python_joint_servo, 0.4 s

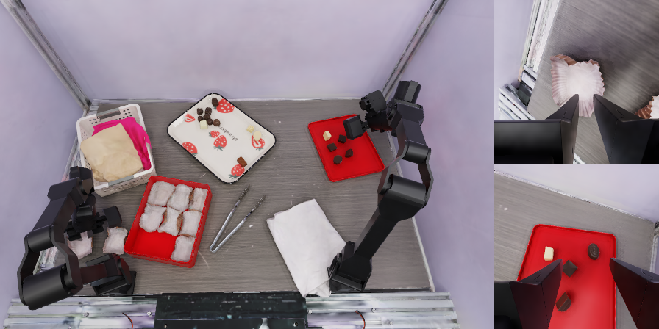R joints -22 112 85 -31 -24 -37, 473 -423 132, 60 20 -78, 36 -93 4, 50. L joints 20 75 37 -58 -25 -10, 125 429 48, -22 36 -91, 44 -79 -42, 15. Camera -115 -48 920, 48 0 -88, -1 -100 0
right.servo_j([-0.389, 1.959, 1.483, -0.544, -0.419, -0.653])
right.gripper.move(0.050)
left.servo_j([0.355, 1.301, 0.653, -1.014, -0.430, -0.180])
left.gripper.move(0.015)

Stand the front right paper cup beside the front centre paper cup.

left.servo_j([0.151, 1.003, 0.763, -1.367, -0.132, -0.133])
left.gripper.move(0.016)
